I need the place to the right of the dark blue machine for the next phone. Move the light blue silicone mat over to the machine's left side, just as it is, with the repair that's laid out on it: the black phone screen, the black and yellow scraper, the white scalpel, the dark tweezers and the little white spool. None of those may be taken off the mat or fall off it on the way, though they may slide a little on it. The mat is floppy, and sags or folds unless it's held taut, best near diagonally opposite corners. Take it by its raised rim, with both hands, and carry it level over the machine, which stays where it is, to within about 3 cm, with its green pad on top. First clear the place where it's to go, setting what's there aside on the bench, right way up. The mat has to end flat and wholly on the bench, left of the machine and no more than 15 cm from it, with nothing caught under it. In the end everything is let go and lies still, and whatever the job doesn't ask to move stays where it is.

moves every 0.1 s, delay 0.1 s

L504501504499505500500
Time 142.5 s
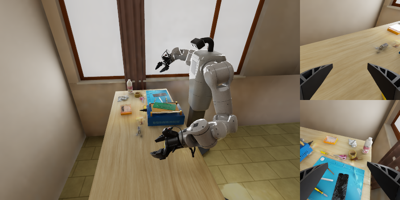C530 R518603574425557466457497590089e641574573 L502639368425560528534498594090e607625398

L507502508499511499500
L514505513498519498500e515483471
L518507517496524498500e517477464
L522511516495526496500
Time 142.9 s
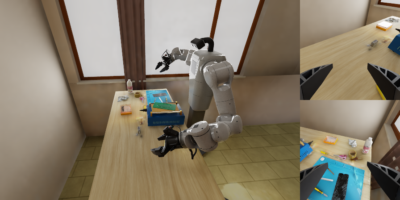C530 R518603574425557466457497590089e641574573 L505639372432561541552501585090e609621391

L522510518496527496500
L520507518496527497500e509465459
L523509518495527497500e507459457
L523511517495527496500
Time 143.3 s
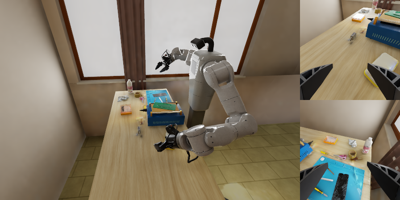C530 R518603574425557466457497590089e641574573 L513641381453565560581504559090e612610377

L523511517495528496500
L522508518495528497500e488459466
L523508517495527496500e485458469
L523509517495527496500
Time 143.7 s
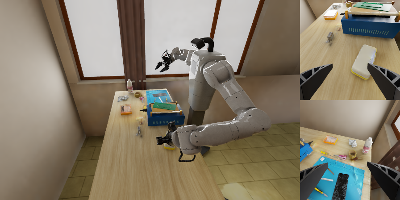C530 R518603574425557466457497590089e641574573 L522644389481570569597504523090e610596364

L521508517495527497500
L515505513497521498500e478468483
L511503509497516498500e481469486
L507502503498508498500
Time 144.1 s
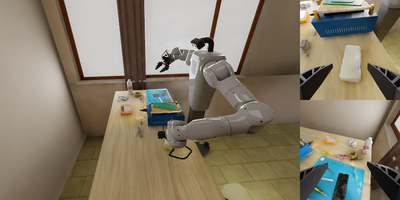C530 R518603574425557466457497590089e641574573 L529647395507573568599501489090e602584356

hold
hold
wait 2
L498508508500503500500
L497516516500506500500
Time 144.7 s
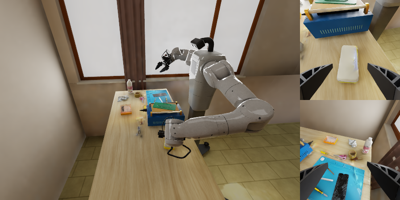C530 R518603574425557466457497590089e641574573 L530648396511574566599500484090e599580355

L499527518499505500500e482495497
L499534517e488505501
L502531512
L500524512
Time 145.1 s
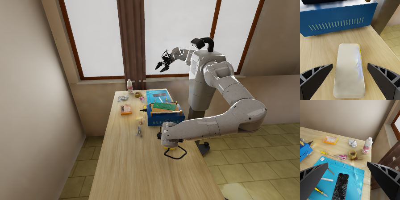C530 R518603574425557466457497590089e641574573 L531660402515575565598499479090e594580354

L499514508
L500507505e496497499
L499504502e495492497
L500504500
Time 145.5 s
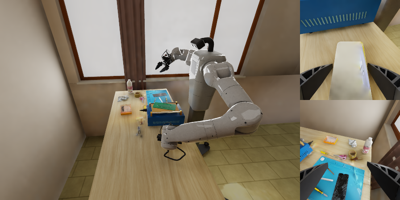C530 R518603574425557466457497590089e641574573 L531665405514574565598499479090e593584355

L499502501
hold
hold
hold
L500501500500500501460
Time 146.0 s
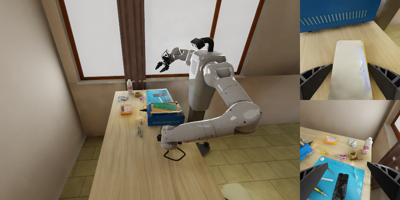C530 R518603574425557466457497590089e641574573 L531666405514575565598499479090e592583355

L500501500500500500460
L501500500500500500473
L500500500500500500483
L500500500500500500483
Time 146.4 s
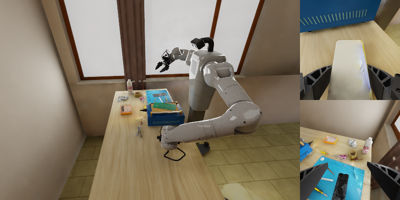C530 R518603574425557466457497590089e641574573 L531666405514575565598500479067e592582355

L500500500500500500483
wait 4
L499488500
L498476499
L485468494501493501490
L474468489500486501490
L461480482499478500490
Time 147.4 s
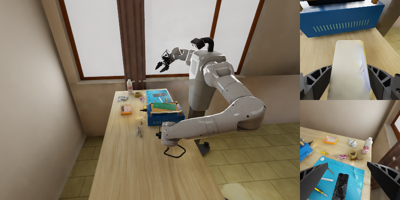C530 R518603574425557466457497590089e641574573 L527657404509574567599500487067e592577353

L454492479499474500490
L449499477500471501490
L446496479501471502490
L446496479501471501490
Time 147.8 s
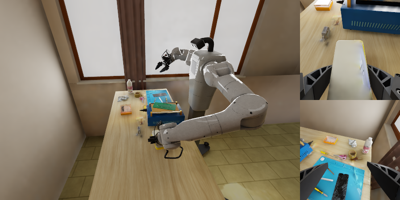C530 R518603574425557466457497590089e641574573 L509655395484575564597499526067e592575353

L444495480501472502490
L444494480501472502490
L444494481501471502490
L444493481501471503490
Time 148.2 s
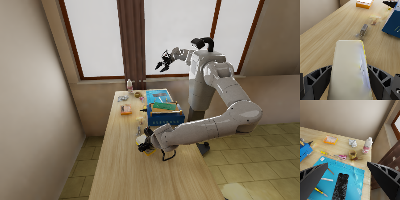C530 R518603574425557466457497590089e641574573 L488656385459576551577499563067e590584355

L444493482501472503490
L450500484501476502490e481536520
L455505488501479503490e479536523
L472516496502488503490
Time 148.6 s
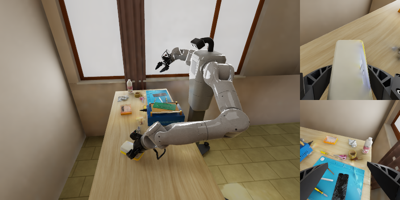C530 R518603574425557466457497590089e641574573 L469658376443576531547500588067e585595361

L487523501502497502490
L496520501
L497510501
L496501501
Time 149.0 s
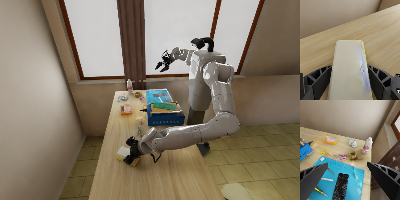C530 R518603574425557466457497590089e641574573 L464666375440575528541499591067e581602366

L498500501
hold
hold
R500500500500500500460 L499500501500500501524
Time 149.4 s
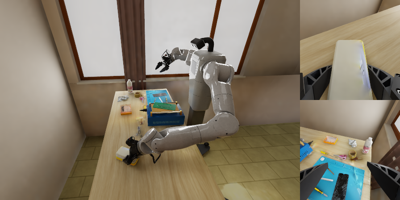C530 R518603574425557466457497590089e641574573 L463666375440575528541499591067e581603366

R500500500500500500460 L499500501500500501524
R500500500500500500460 L501500500500500500519
R500500500500500500462 L501500500
R500500500500500500474
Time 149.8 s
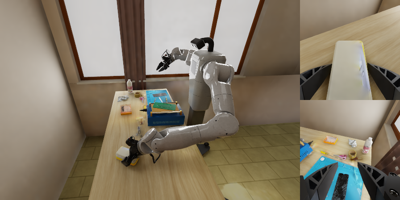C530 R518603574425557466457497590038e641574573 L463666376439574528541499591089e581603366

R500500500500500500489
hold
hold
hold
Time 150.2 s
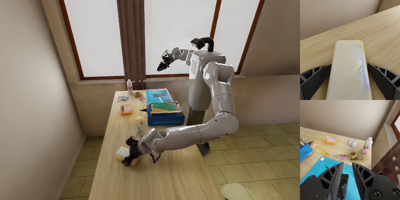C530 R518603574425557466457497590020e641574573 L463666376439574528541499591089e581602366

hold
L500489500
L500479500
L499460501
L501449504
L505449523499498500500
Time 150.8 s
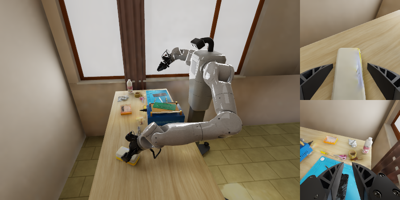C530 R518603574425557466457497590020e641574573 L464655376440575528541499591089e582600364

L510459540499496498500
L514467556500496498500
L514470558500495498500
R503504502501497499500 L517475559499495496500e489468483
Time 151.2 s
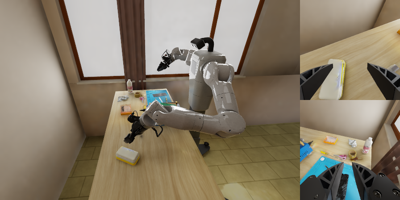C530 R518603574425557466457497590020e640574573 L467639392440576523534498594089e584598363

R505508504503494498500 L519475559498494496500e480474489
R509515508505489497500 L521475567498494496500e472492501
R512519509506484496500 L522476572498494496500e462507513
R515523512507482494500 L523480578498494496500e453514521
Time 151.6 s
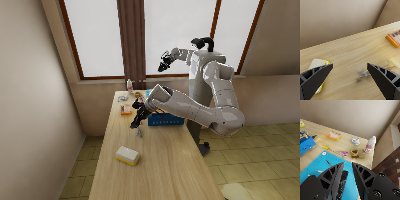C530 R521607576431560460445493583020e639571575 L472632411441579517525498597089e577592361

R515524513507482494500 L524482583499494496500e444515529
R515525513507482494500 L525487585499494495500e439514537
R516525513508481494500 L523490583499496496500e432490533
R516525513508481494500 L518491576499498498500
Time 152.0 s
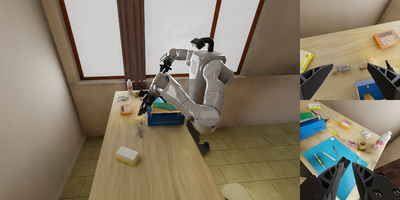C530 R527616580449570450424490564020e632566582 L481629439446584509513497599089e559595370

R515524513508481494500 L513491563498496500500
R515524512507481494500e479482515 L511491561497496500500
R515524512507481494500e479480514 L511492561497496500500e441433557
R517524513508481493500 L510491562497496500500
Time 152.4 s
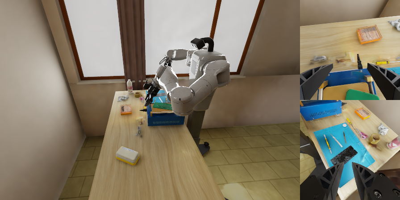C530 R534626585469579447408490539020e625562587 L490629466451587505504497600089e533576385

R516524513508481494500 L512493563498496500500
R515524512508481495500 L515499564498495499500e477465577
R515525511508481494500e479486509 L516504564498495498500e487472578
R513525509507481494500e477484509 L512519555499496499500
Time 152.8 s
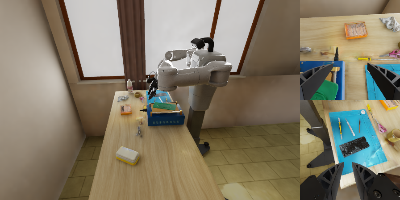C530 R540636590489587451401494511020e617559591 L496629490454589499495499600089e520562412

R512526509507482494500 L510535546499497500500
R508532507504490497500 L508551527
R506538504501497499500 L506556515e504517525
R506531502 L503547504e503509515
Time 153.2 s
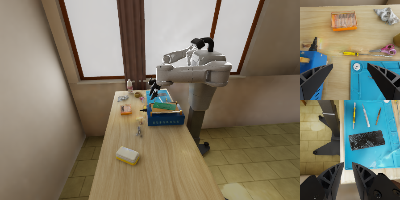C530 R544648594502591458400499491020e609556594 L499644506455589497491499600089e520564432

R504522500 L500532501
R501511500e493497502 L499516501
R501504500e496496501 L500506500
hold
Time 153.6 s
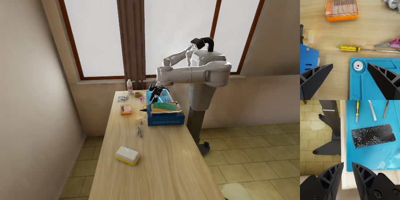C530 R545655594504591458400500491020e606556595 L499655506455589496491500600089e520568435

hold
hold
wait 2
R501508501 L509504501500500500460
R501515501 L518508502500500500460
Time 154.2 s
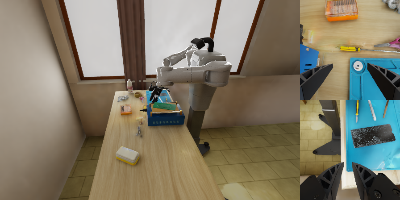C530 R545656594503591458400499491020e605556595 L499655506455589496490500600083e521568436

R504522501 L523516503500501499460
R503525501 L520521502500501499462e503502512
R503520500 L513523501500501499474e503501511
R503514500 L503520500499501501488
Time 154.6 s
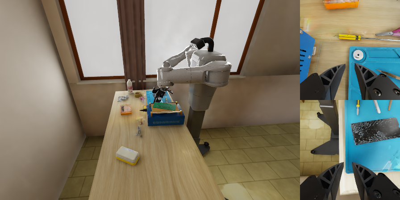C530 R545664594503591458400499491020e602557596 L507662507455589497491499600026e521570439

R502508500 L499513499
R503506501 L501507500
R502504501 L500504500
R502504500 L500504500
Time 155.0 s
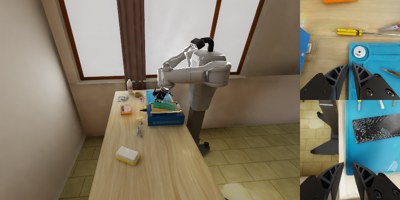C530 R545667594503590457400499491020e600558597 L507666507455589496491500600019e522571441

R502505500 L500505500
R502506500 L500507500
R503504501 L500505499
R503504500 L500504499e500497503
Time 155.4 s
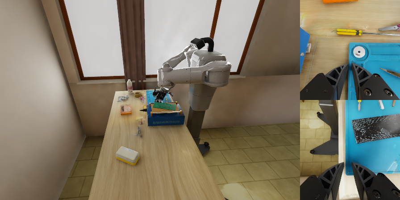C530 R545667594503590457400499491019e600558597 L507666507454589496491500600017e522571441

R504501501 L501502498e500497503
R504501500 L501502498
R503501500 L501502498
R503501500 L501502498
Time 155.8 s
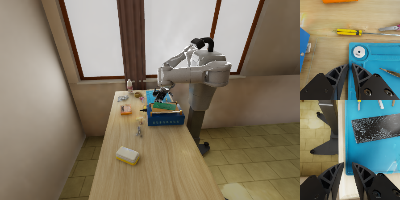C530 R545667594503590457400499491019e600558596 L507666507454589496491499600018e522570441

R503501500 L501502498
R503501500 L501502498
R503501500 L501502498
R503501500 L501502498
R503501500 L501502498
R503502500 L501502498
R503502500 L501502498
R503500501501500499481 L501501498500500499482
R503499500501500499481 L501499498500500499482
R504498500500500499490 L501498496499500499492
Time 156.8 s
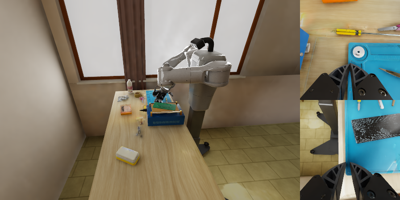C530 R545667595503591458400499491008e600558596 L507666507455589497491499600006e522570441

R501497500 L501496499
R501496500 L500495499
R500496500 L499494500
R500497500 L499496499
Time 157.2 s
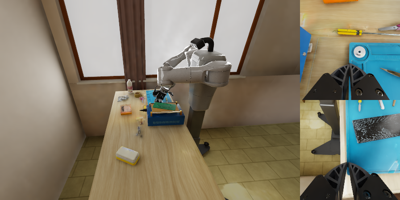C530 R546666594504590458400500491005e601558596 L508665507455589497491499600004e522569441

L499498499
hold
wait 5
R500495501 L499494499
R501489502 L499489498
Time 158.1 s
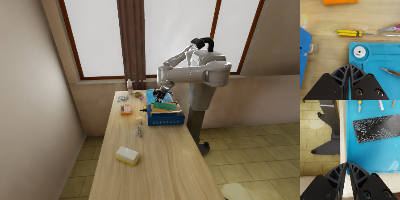C530 R546665594504590457400500491004e602558596 L508664507455589497491500600004e522569440

R500482502 L499482499
R500478501 L499478499
R500479502 L498478499
R500481502 L498480499
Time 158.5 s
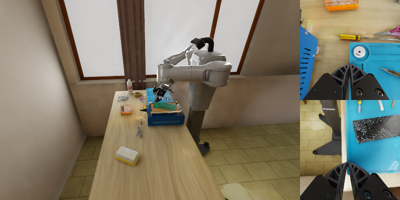C530 R546657594504590457400500491004e605556595 L508657507456590497491499600004e521565439

R500490501 L498489499e500488500
R500497501 L498496499e500492502
L498500499
hold
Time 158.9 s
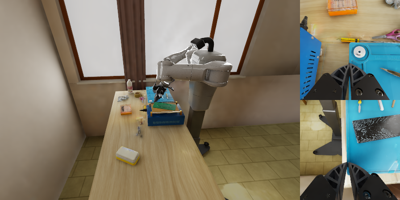C530 R546654594503590457400500491004e607556595 L508653507456590497491499600004e521561439

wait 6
R500492501 L500491499
R500483501 L500483499
R500468501 L499467499
R500456501 L499455498
